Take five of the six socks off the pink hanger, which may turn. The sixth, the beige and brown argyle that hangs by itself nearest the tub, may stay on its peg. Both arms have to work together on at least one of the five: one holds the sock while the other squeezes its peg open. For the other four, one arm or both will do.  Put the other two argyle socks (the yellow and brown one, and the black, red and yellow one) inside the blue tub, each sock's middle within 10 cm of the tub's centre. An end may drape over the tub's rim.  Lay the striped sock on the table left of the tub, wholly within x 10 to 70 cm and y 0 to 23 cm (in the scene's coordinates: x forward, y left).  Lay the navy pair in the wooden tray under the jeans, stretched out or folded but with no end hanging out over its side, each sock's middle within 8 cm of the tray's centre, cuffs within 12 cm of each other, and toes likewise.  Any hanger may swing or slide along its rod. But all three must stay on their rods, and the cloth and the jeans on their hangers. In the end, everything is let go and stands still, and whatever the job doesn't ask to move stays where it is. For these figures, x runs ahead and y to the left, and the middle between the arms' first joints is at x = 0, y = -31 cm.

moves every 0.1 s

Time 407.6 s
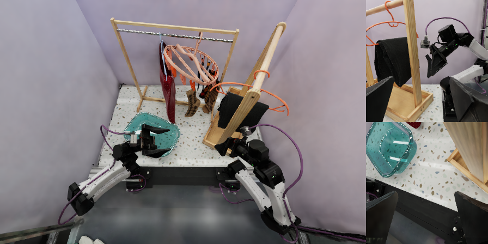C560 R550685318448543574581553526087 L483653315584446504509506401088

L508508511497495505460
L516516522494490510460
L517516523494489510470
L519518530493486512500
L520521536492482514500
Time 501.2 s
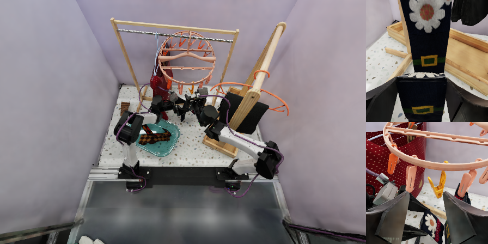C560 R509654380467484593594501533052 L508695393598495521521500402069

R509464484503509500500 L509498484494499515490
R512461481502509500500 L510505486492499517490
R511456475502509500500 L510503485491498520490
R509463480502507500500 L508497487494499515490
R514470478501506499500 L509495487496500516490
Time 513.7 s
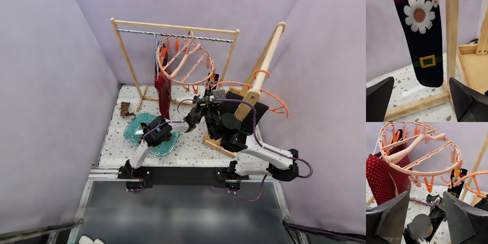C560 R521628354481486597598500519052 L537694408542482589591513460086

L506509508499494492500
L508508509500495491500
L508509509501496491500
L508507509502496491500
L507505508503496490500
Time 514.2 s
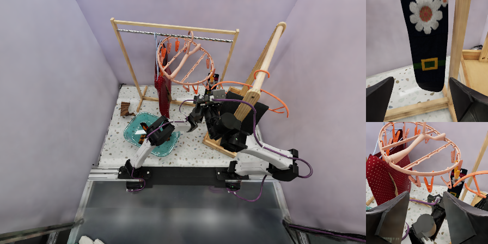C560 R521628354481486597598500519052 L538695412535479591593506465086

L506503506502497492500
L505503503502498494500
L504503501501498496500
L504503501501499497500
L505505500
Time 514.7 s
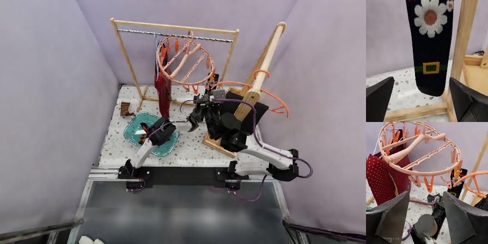C560 R521628354481486597598500519052 L538695413532476592595502468086

L505506500
L505506500
L504505499
L503501498
L501498498
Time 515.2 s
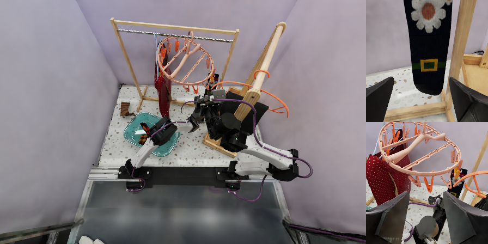C560 R521628354481486597598500519052 L539697413531476592595501468086

L500497499
L500497500
L499498501
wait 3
L505491508501495500500
L511483516502489500500
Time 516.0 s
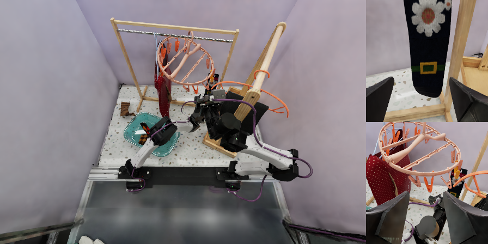C560 R521628354481486597598500519052 L540694414529473592595498470086

L514482523502488501500
L512496523499489505500
L506515516495492509500
L501522517494495510500
L499522517495497509500
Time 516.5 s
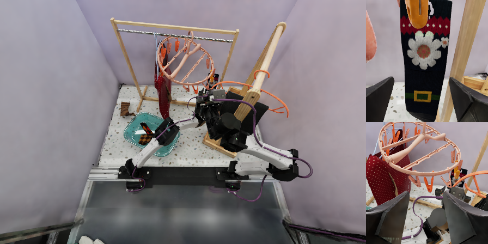C560 R521628354481486597598500519052 L545686420519469593597495478086

L499517519496498508500
L499515515497498507500
L497516515497499507500
L496516514497500507500
L495516515497500507500
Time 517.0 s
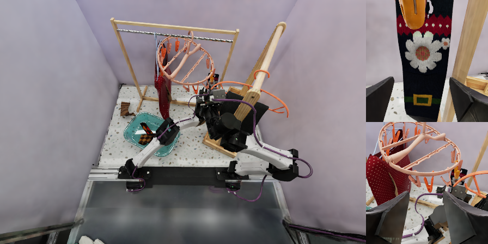C560 R521628354481486597598500519052 L545686423518471594598496480086

L495514517498500506500
L496513517498500506500
L498514514498501505500
L499515511497501506500
L499515508498501505500
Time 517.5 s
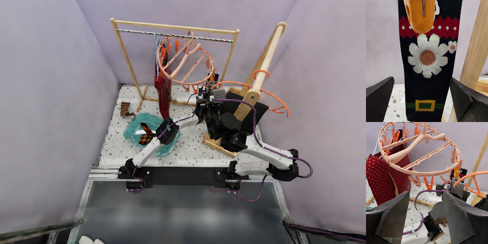C560 R521628354481486597598500519052 L544687426518471594598497481086

L500514507498501505500
L499513506498501505500
L499513506498501504500
L499511506498501504500
L499509505499500503500
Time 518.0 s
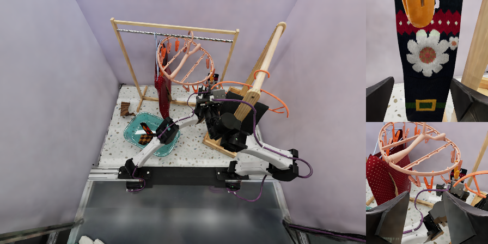C560 R521628354481486597598500519052 L544688427519472594598499480086

L500507502
L501503500
L501498498
L500495498
L500495498
L500495498
L500495499
L499495499
L499495500
L499495500
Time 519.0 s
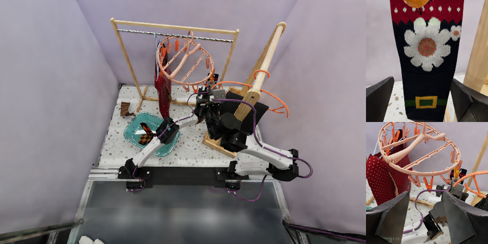C560 R521628354481486597598500519052 L544691428520474595598502480086

L499495500
L499495499500500499460
L499495499500500499460
L499495500500500499460
L499495500500500499460
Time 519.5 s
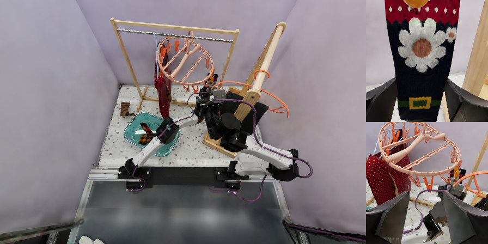C560 R521628354481486597598500519052 L544691428520474595598502480068

L499496500500500499460
L500496499500500499460
L494496490500508499490
L488496480500515500490
L483495472499522500490
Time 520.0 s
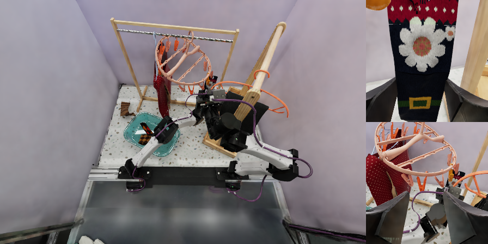C560 R521628354481486597598500519052 L542694425524477594597504476068

L483485470501525497490
L485481470502527494490
L486482469502528493490
L486482468502529493490
L486483467502529493490
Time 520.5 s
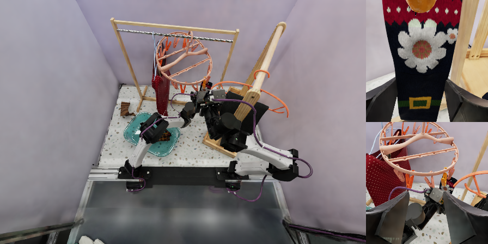C560 R521628354481486597598500519052 L533693414553480582584503446068

R496510510500499500500 L487486468501529494490
R493521521501497500500 L487489470501528495490
R492524523500497500500 L490491477501523496490
R489533528500496498500 L487492480501522497490
R484533528500494499500 L484493482501523497490
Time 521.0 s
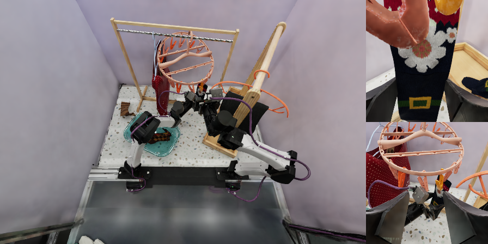C560 R521633361480486597598500520052 L527691408573478565567500425068

R486529525500494500500 L485495483501520498490
R485532528500494500500 L482495484501520498490
R484531528500493501500 L481496482500522498490
R488526525501494501500 L484497482500520498490
R487529526501494501500 L481497483500520498490
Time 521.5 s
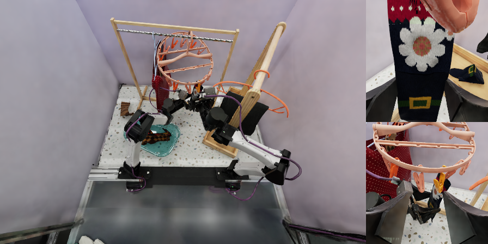C560 R517645371475487596597498525052 L520690405585477548549499413068

R488526524501494501500 L482497482500519499490
R490525524501495502500 L484498481500519499490
R493518518501496502500 L488499484499515499490
R494516515501496502500 L490499486499513499490
R495513513501497502500 L491501487499511500490
